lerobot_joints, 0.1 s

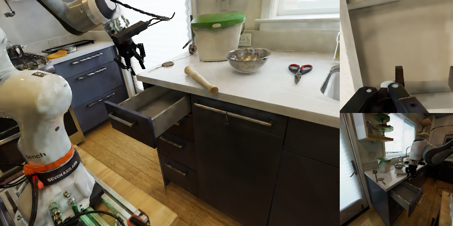R joints 23 -13 -2 -143 -20 136 -45, 456 132 100, 19 -17 -97, -96 17 -22, 50. Camera -84 -563 374, 61 61 -51, 65 -75 -13
{"j1.pos": 22.7, "j2.pos": -13.2, "j3.pos": -1.7, "j4.pos": -143.0, "j5.pos": -19.5, "j6.pos": 135.6, "j7.pos": -45.3, "grip.pos": 57}

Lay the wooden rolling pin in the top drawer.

{"j1.pos": 21.3, "j2.pos": -8.9, "j3.pos": -5.0, "j4.pos": -137.9, "j5.pos": -15.1, "j6.pos": 133.4, "j7.pos": -49.7, "grip.pos": 63}
